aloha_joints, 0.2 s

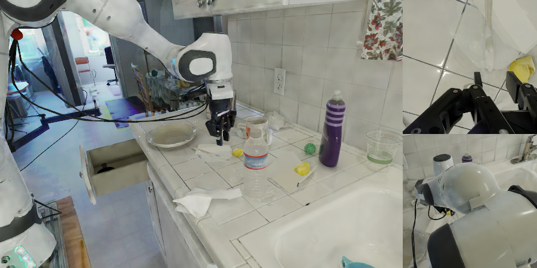R joints 8 20 -14 -110 6 132 67, 623 -48 80, 2 -1 -100, 96 27 1, 35. Camera 165 -685 460, 46 79 -41, 84 -54 -8
[0.145, 0.348, -0.240, -1.927, 0.099, 2.296, 1.167, 0.40]

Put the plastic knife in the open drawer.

[0.133, 0.383, -0.234, -1.876, 0.120, 2.256, 1.135, 0.40]
